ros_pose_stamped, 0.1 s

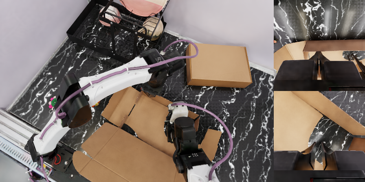R 313 -92 20, 57 35 -75, 55 -83 3, 15. L 389 45 61, 16 0 -99, -1 -100 0, 0. Camera 146 -20 750, 31 17 -94, 45 -89 -1
right_pose: {position: {x: 0.3128, y: -0.0923, z: 0.0203}, orientation: {x: -0.893, y: -0.276, z: -0.344, w: 0.090}}
right_gripper: {position: 0.0151}
left_pose: {position: {x: 0.3895, y: 0.0446, z: 0.0612}, orientation: {x: 0.997, y: -0.004, z: 0.078, w: 0.001}}
left_gripper: {position: 0.0000}

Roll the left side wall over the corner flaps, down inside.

right_pose: {position: {x: 0.3041, y: -0.0853, z: 0.0163}, orientation: {x: -0.891, y: -0.296, z: -0.328, w: 0.107}}
right_gripper: {position: 0.0157}
left_pose: {position: {x: 0.3864, y: 0.0472, z: 0.0623}, orientation: {x: 0.997, y: -0.004, z: 0.076, w: 0.000}}
